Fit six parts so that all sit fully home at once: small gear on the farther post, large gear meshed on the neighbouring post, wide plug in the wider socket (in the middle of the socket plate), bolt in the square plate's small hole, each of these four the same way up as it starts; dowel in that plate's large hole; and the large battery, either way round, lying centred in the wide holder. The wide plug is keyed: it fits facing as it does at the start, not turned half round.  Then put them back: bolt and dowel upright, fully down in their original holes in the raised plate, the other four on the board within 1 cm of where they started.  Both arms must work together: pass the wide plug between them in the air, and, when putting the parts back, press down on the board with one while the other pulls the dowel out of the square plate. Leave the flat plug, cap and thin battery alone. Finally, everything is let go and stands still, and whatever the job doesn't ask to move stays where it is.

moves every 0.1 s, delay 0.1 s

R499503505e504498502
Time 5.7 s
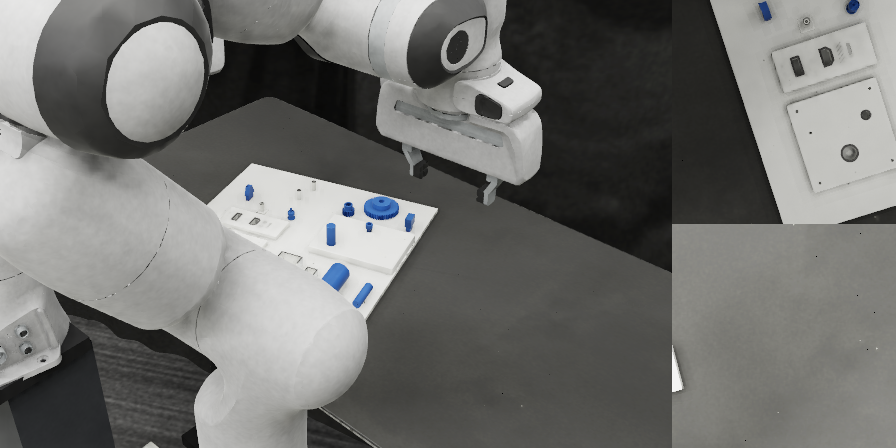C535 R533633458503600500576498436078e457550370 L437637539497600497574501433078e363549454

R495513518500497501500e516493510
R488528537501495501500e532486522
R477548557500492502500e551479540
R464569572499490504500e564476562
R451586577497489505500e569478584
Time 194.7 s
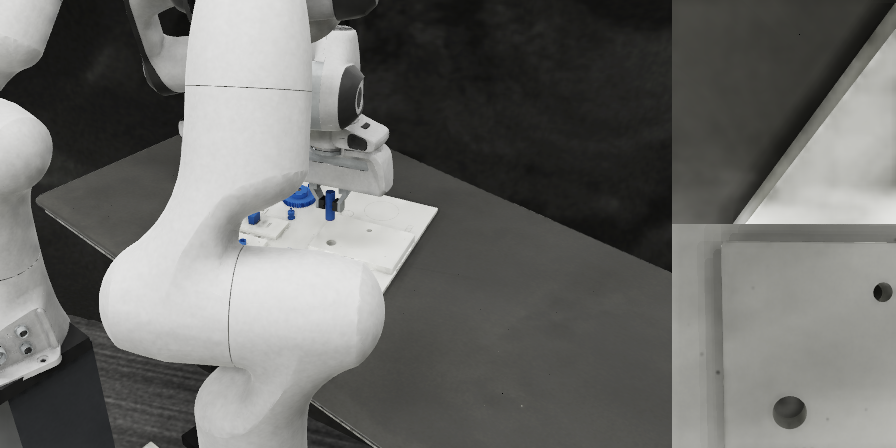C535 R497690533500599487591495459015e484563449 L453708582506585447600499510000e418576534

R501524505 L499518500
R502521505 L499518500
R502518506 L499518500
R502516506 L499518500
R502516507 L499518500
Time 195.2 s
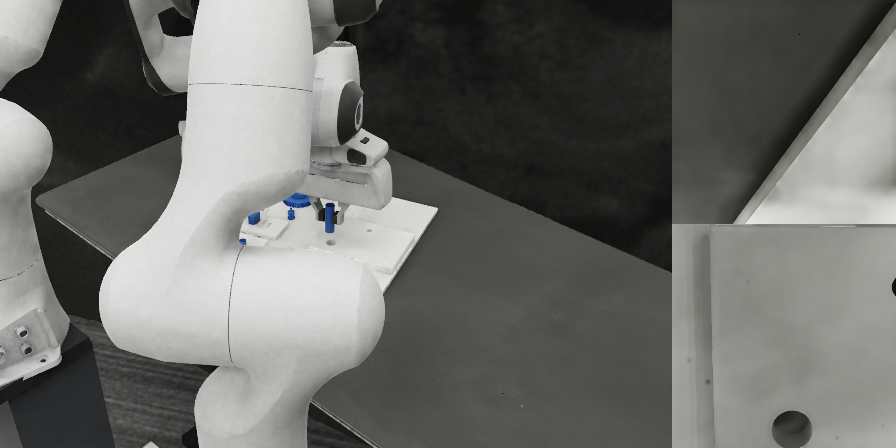C535 R497696532500599488591495459015e484566452 L453708582506585447600499510000e418576534

R502517507 L499518500
R502516507 L499518500
R502515507 L499518500
R502514507 L499518500
R502513508 L499518500
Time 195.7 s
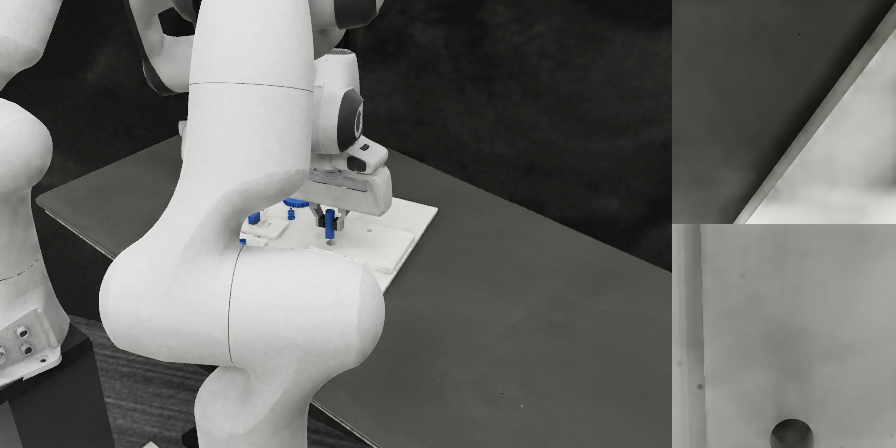C535 R497698532500599488591495459015e484567453 L453708582506585447600499510000e418576534

R502513508 L499518500
R502513508 L499518500
R502514508 L499518500
R502514508 L499518500
R502513509 L499518500
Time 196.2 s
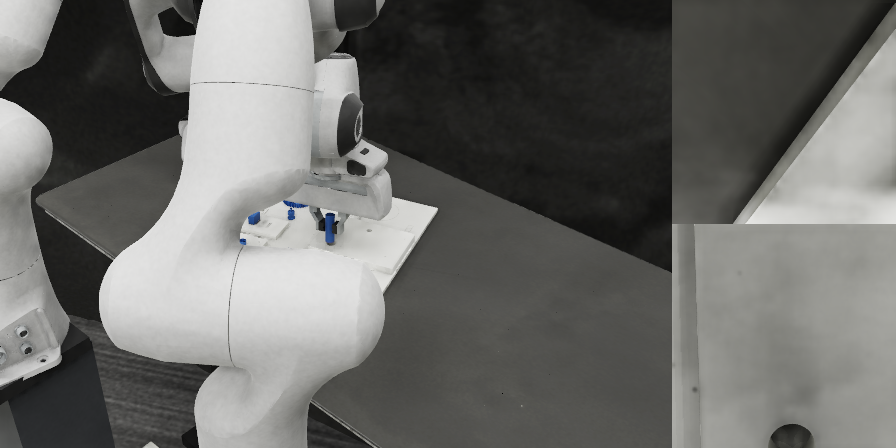C535 R497700532500599488591495459015e484568454 L453708582506585447600499510000e418576534

R502511509 L499518500
R502509509 L499518500
R502508509 L499518500
R502508509 L499518500
R502508508 L499518500
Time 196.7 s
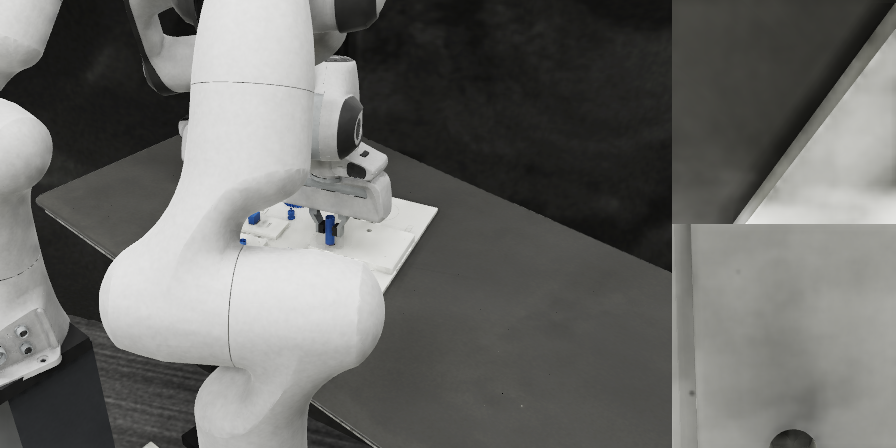C535 R496701532500599488591495458015e485569455 L453708582506585447600499510000e418576534

R502507507 L499518500
R502504504 L499518500
R500503501 L499518500
L499518500
L499518500
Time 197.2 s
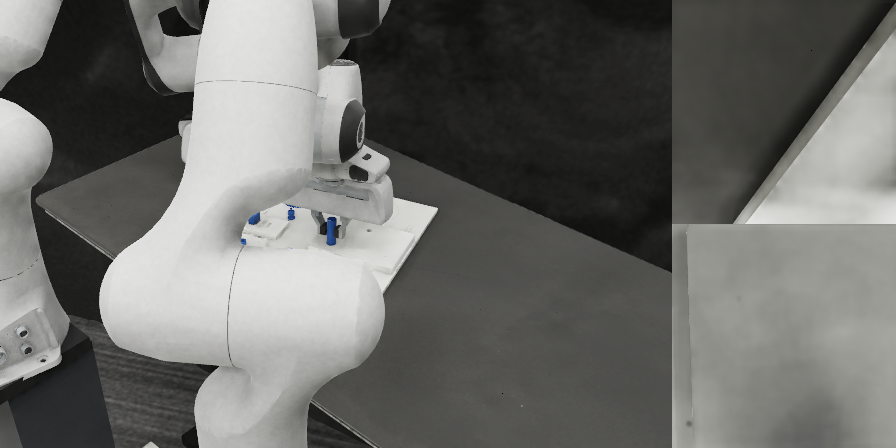C535 R497703534499599488591496459015e485571456 L453708582506585447600499510000e418576534

R500498501 L499518500
R500498501 L499518500
R500498501 L499518500
R500498501 L499518500
R500498501 L499518500
R500498501 L499518500
R500498500 L499518500
R500498500 L499518500
R500498500 L499518500
R500498500 L499518500
R500498500 L499518500
R500498500 L499518500
R500498500 L499518500
R500498500 L499517500
R500500499504500499490 L500506500
R500503498507500499490 L500494500
R499505497511500498490 L500479500
R499508496513500498490 L500465500
R499507497510500498490 L495452497
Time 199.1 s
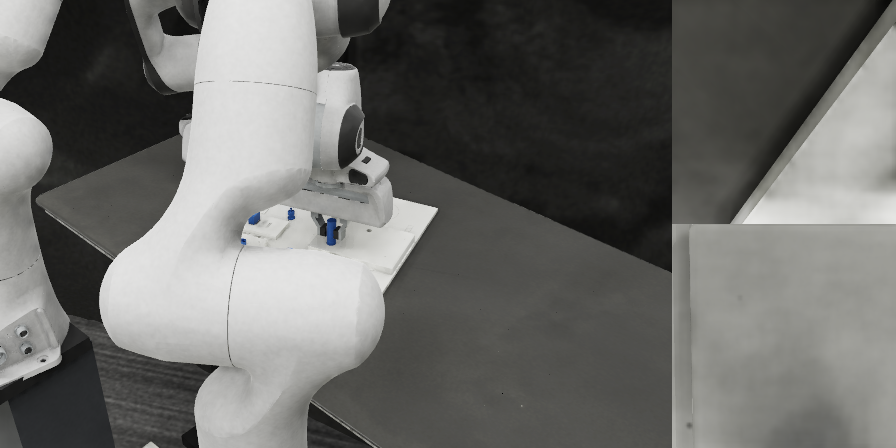C535 R497704534500600494591498459015e485570456 L453708582506585447600498510000e418575534

R499506497506500499490 L489444494
R499504498502500500522 L479445489505506501500
R499503498501500500522 L470450484509512501500
R499492498501500500521 L460451477512518501500
R499481495 L454449473514521500500
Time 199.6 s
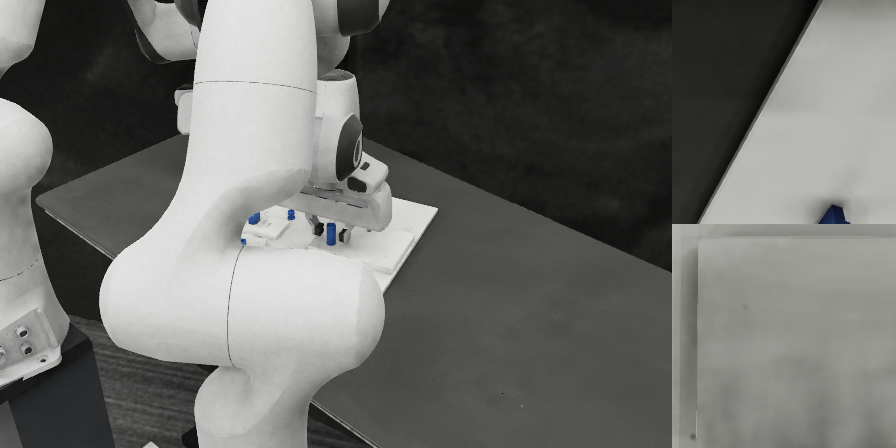C535 R497704534501600501591500459036e485569455 L451692583506586450600495503000e413567527

R500466493 L452447471515522499500
R499454491 L451444469516522498500
R490460477497500500508 L454447469515520498500
R480470464497500500508 L457451470515519498500
R475484458496500500507 L464460473513516498500
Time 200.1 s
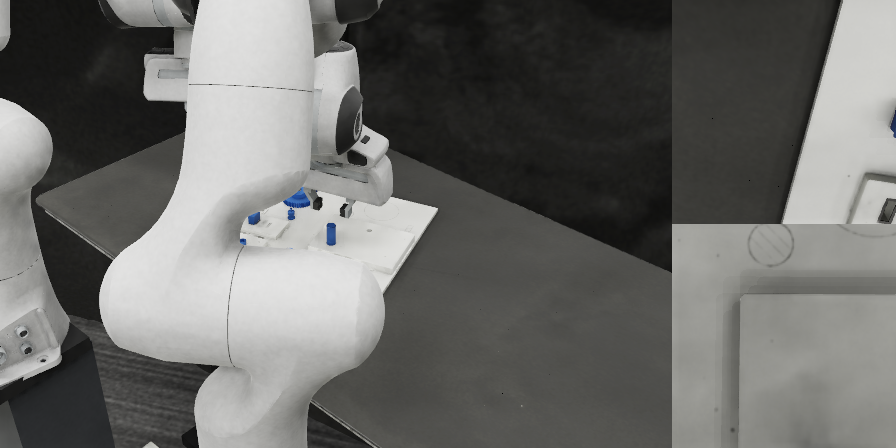C535 R497692536501600504591501459041e484564450 L437675578498593462597493477000e402552511

R469494452496501500500 L467464474512516498500
R467498450497502500500 L467466476512516499500
R468499452498503499500 L468468477512515499500
R467498452498503499500 L467467477512515498500
R467496451498502499500 L466465477512516497500
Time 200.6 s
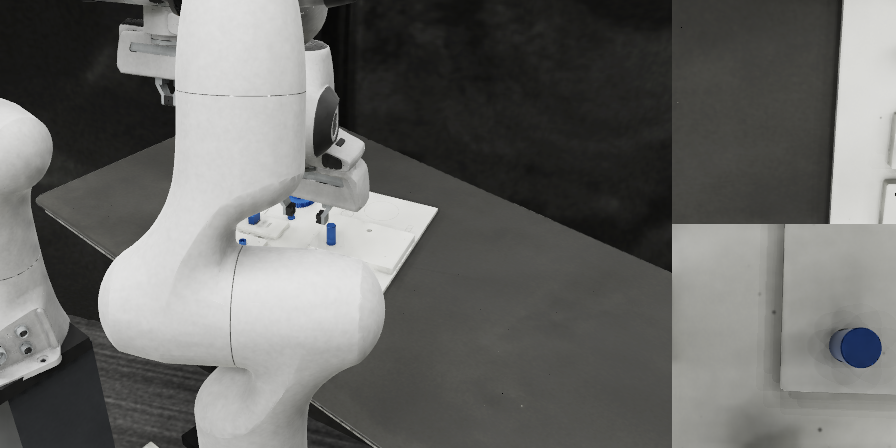C535 R485689523500600501592501460043e480556440 L426660573494597475590494457000e389545493

R469495453 L467467477512515497500
R476496460 L468468478512514498500
R483497467 L471472478511513498500
R488498473499503498500 L475477479510512498500
R492499477499503498500 L478481480509510499500
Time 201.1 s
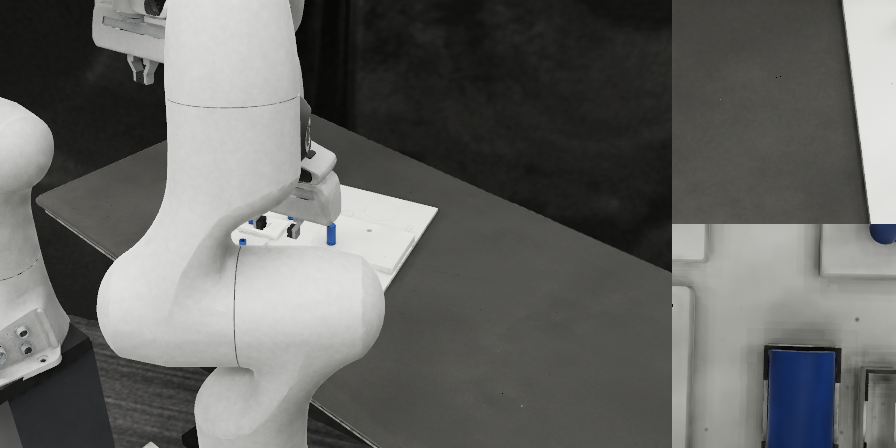C535 R476687513499600501592501460043e477553434 L418649570495599486582496444000e380543479

R493500480 L481486482507508499500
R495501483 L483489484506507500500
R497501486 L485492485505506500500
R498501488 L486493486505506500500
R499502488 L487494486504505500500
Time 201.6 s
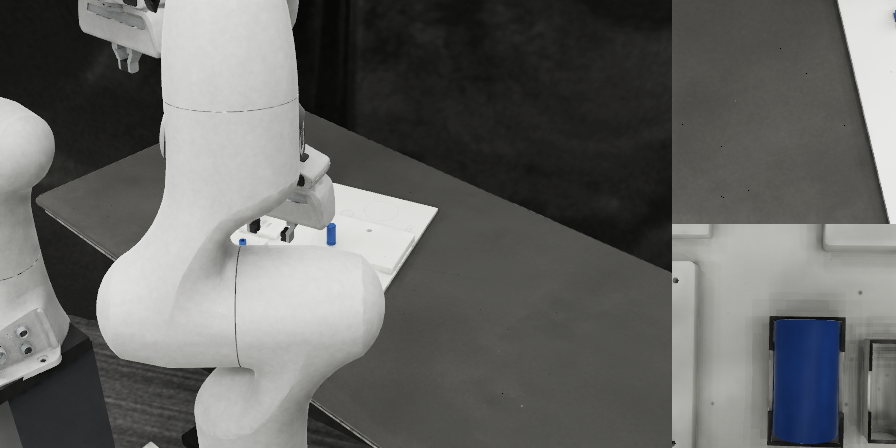C535 R474687511499600501591501460043e477552432 L413644567496600492578498437000e374544470

R499502488 L487494486504505500500
R499502488 L487494486504505501500
R499501490 L488496487503504501500
R500500493 L490498487503503501500
R502499497 L492500488502502501500
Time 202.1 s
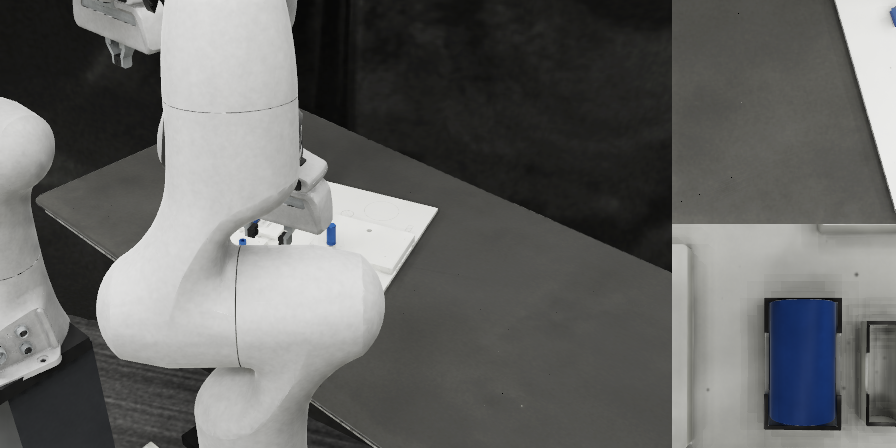C535 R473688508500600500591500458043e477551432 L412641567497600495575499434000e372545466

R503499499 L492502488502502501500
R503500501 L493502489502502501500
R502500501 L493502489502502501500
L494501490
L497500492
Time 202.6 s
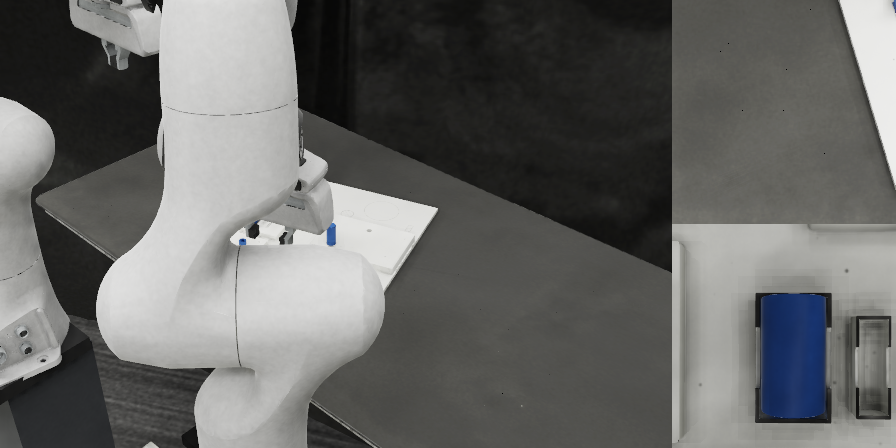C535 R474687507501600500591499458043e477551431 L410642565496600496574500433000e371545464

L500499496
L503499499
L503500502
L503501503
L502502504
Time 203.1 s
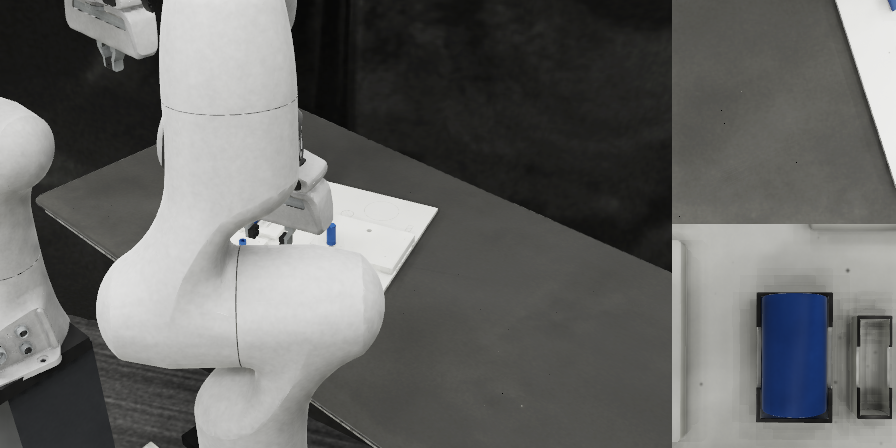C535 R474687507501600500591499458043e476551431 L409641563497600497573501432000e368546461

L501502504
L501502503
L500502503
L500502503
L500502503
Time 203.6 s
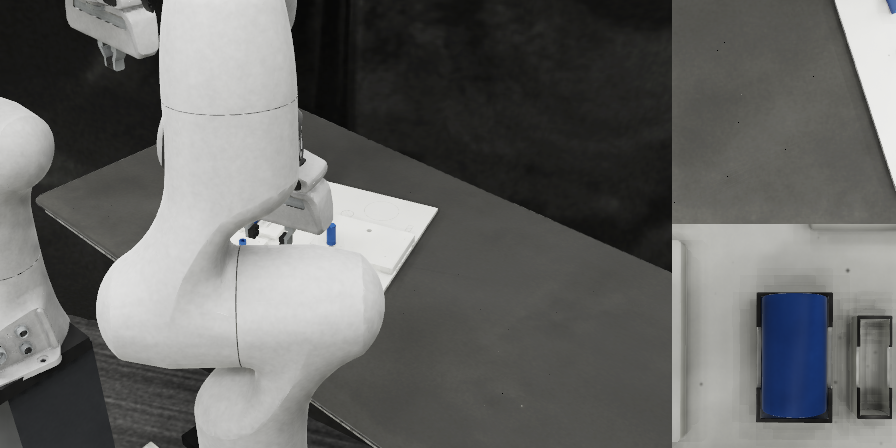C535 R474687507501600500591499458043e476551431 L409641563497600498573501432000e368546461

L500501502
L500500502
L500499502
L500498502
L500498502
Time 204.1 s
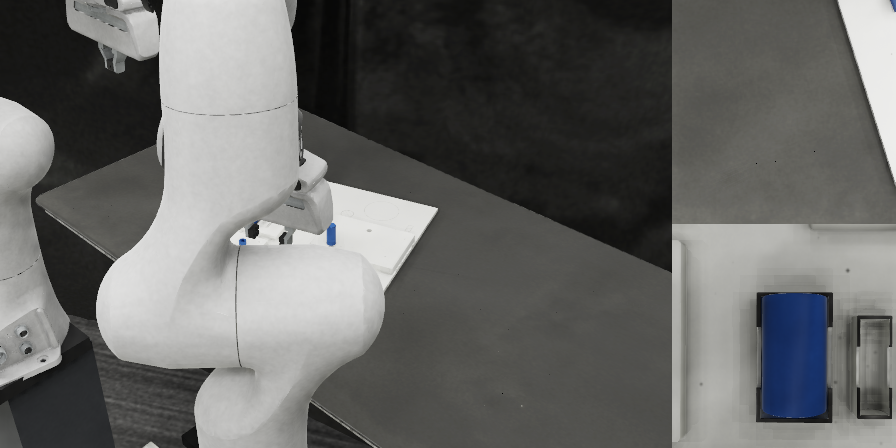C535 R474687507501600500591499458043e476551431 L409642563496600497574501432000e368546462

hold
hold
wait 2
R503508507
R506516513
R510525521
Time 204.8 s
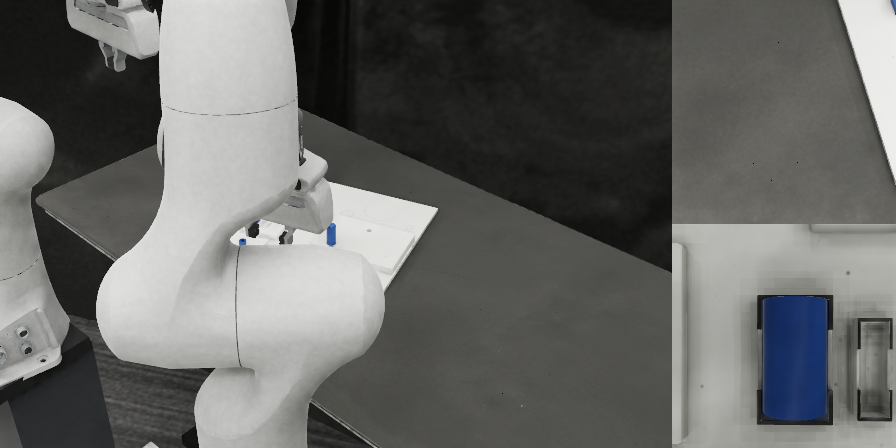C535 R474687508501600500591499458043e477551432 L410641564496600498574501433000e369546462

R512531526
R511529523
R509529518
R507527514
R504519509
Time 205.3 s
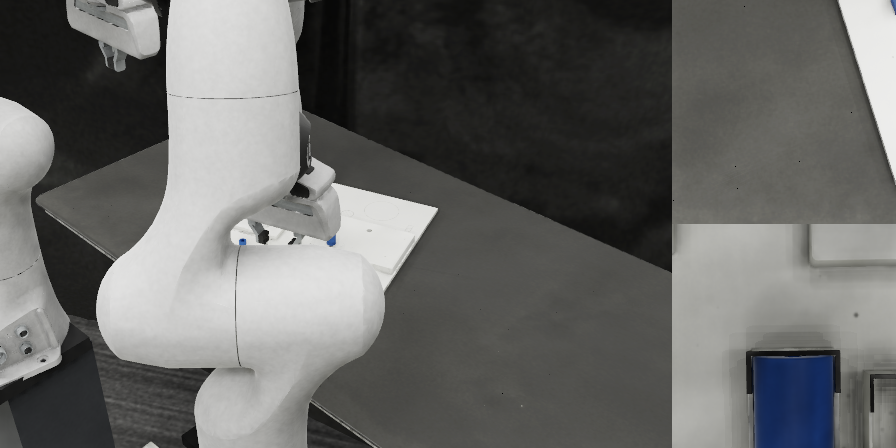C535 R477695514502600499590498456043e477556441 L410641564496600498574501433000e369546462

R503517506
R502515504
R502515503
R502512503
R502512503
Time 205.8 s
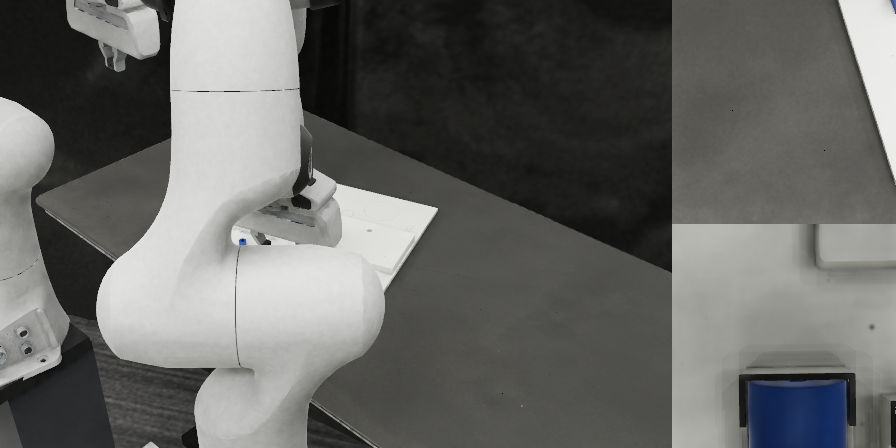C535 R477701515502600499590498456043e477560446 L409641564496600497574501433000e369546462

R502512503
R502512503
R502510503
R502510503
R502509503
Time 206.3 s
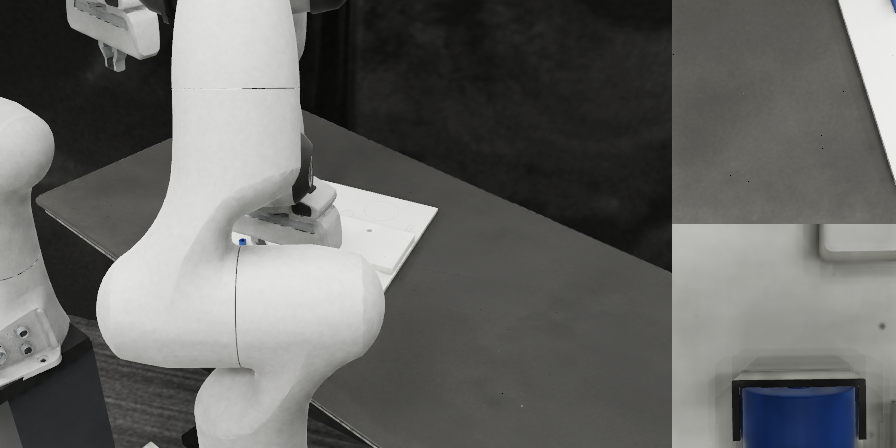C535 R477704515502600499590498456043e477562448 L409641564496600497574501433000e369546462

R502508503
R502506503
R502505503
R502504503
R502503502
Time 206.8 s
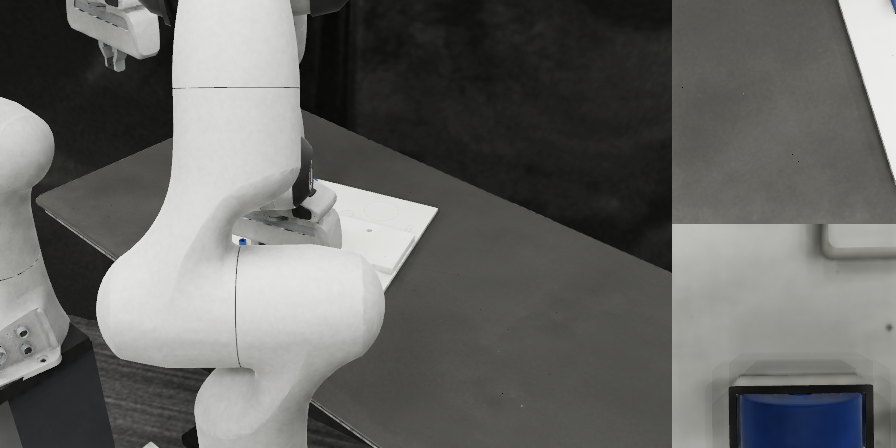C535 R477705516502600499590498457043e477563449 L409641564496600497574501433000e369546462

R502503502
R502502501
hold
hold
R498500500
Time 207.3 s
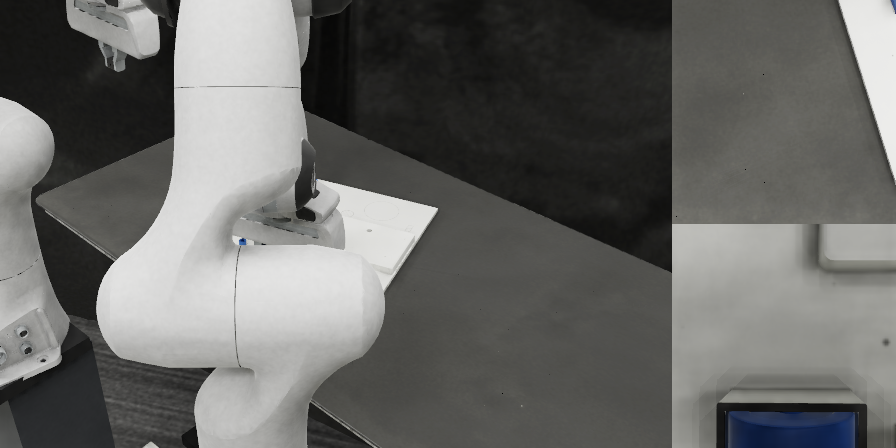C535 R478706516502600500591499458043e478563450 L409641564496600497574501433000e369546462

R497499500
R498499500
hold
hold
hold
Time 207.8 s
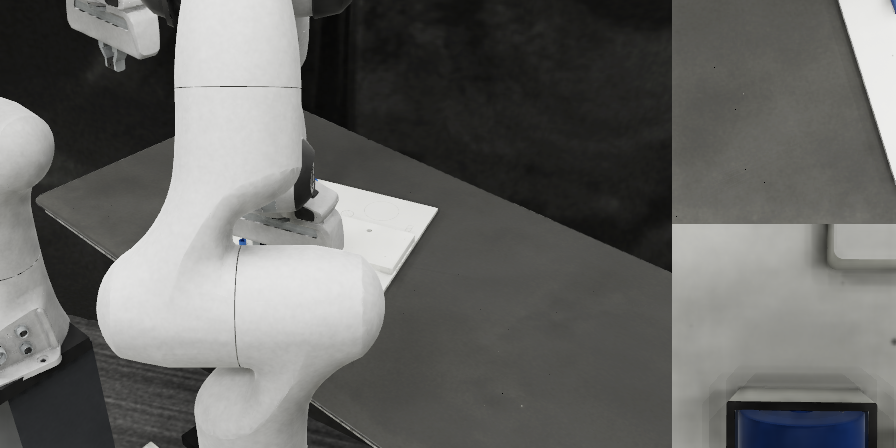C535 R478706516501600500591499459043e478563450 L409641564496600497574501433000e369546462

R500500499500500501460
R500500499500500501460
R500500499500500501468
R500500499500500500468
R499500499500500500468
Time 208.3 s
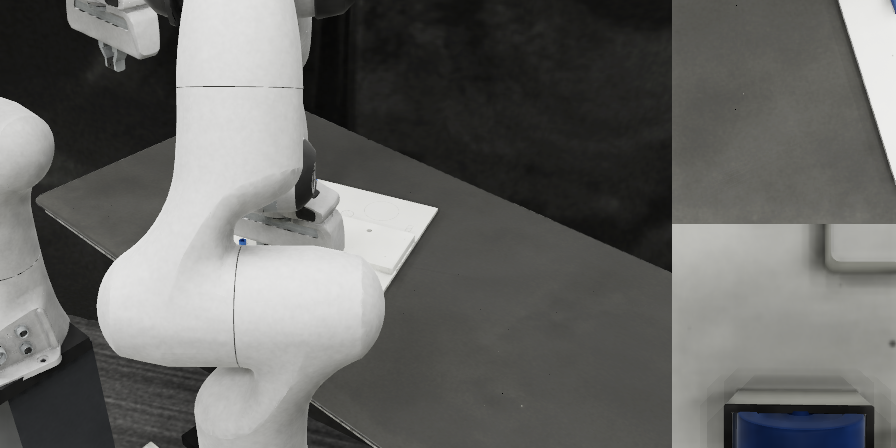C535 R478706516501600500591500458032e478563450 L409641564496600497574501433000e369546462

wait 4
R499496498
R499493497
R499489497
R499485497
R499481497
R500478497
R500469497
R500461497
R509457493
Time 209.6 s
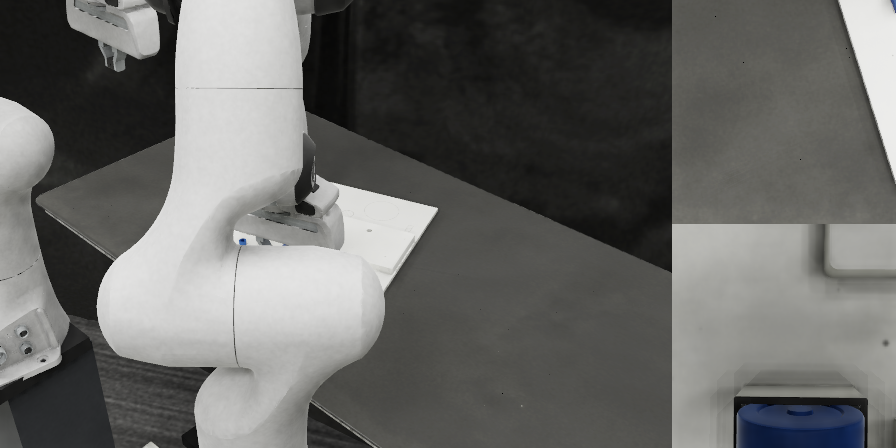C535 R478703517501600500591499459032e478561447 L409641564496600497574501433000e369546462

R518456488
R531468479
R541480472
R544490469
R541499470
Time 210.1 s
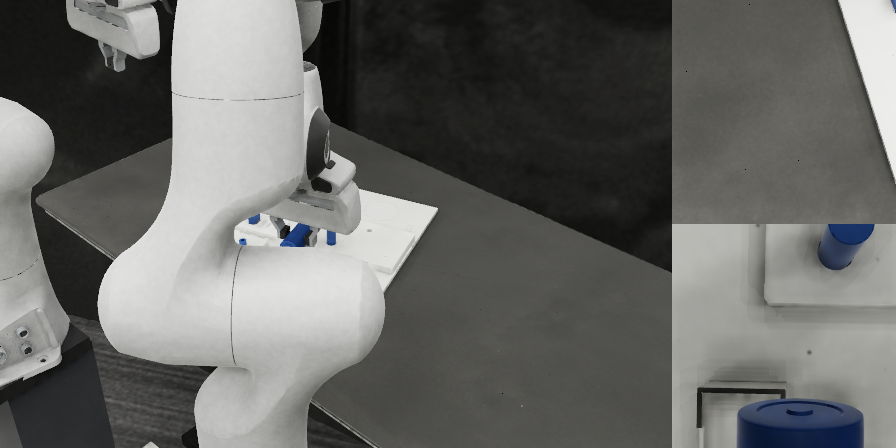C535 R486692514501600501591499459032e481555439 L409641564496600497574501433000e369546462

R535504474
R523511481
R514516487
R506514492
R502517496
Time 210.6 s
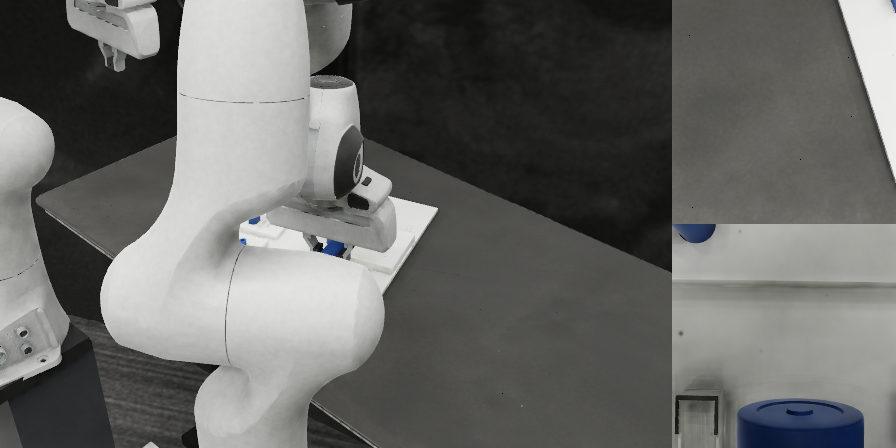C535 R497696507501600500591499459032e485555438 L409641564496600497574501432000e369546462

R501518498
R501518499
R501515500
R501512501
R502511502
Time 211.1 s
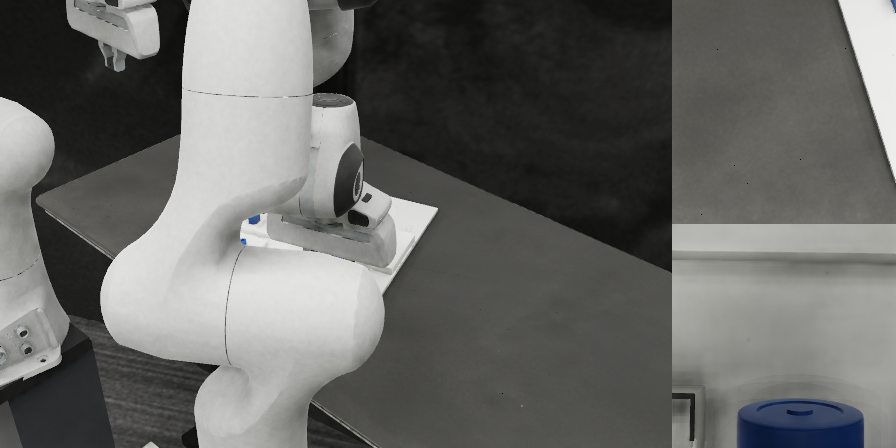C535 R497702505501600500591499459032e485558442 L409641564496600497574501432000e369546462

R502510503
R502510504
R502510504
R502510505
R502508505
